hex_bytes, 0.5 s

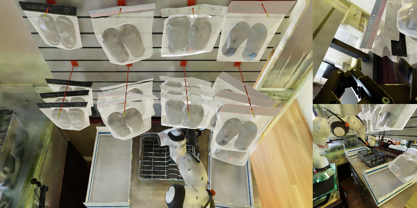R 317 1282 790, 88 17 44, 9 85 -51, 65. Camera 1504, 0 80 59, 100 0 0

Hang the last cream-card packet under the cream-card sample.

9108778C466B8A07F83AB
